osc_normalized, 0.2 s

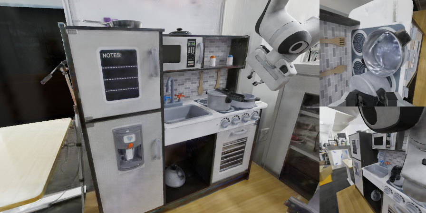R 518 -426 157, 65 7 -76, -76 8 -65, 30. Camera 120 332 290, 81 -49 -33, -52 -85 -3

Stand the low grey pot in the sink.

[-0.003, -0.066, -0.025, -0.019, 0.380, -0.021, 0.12]
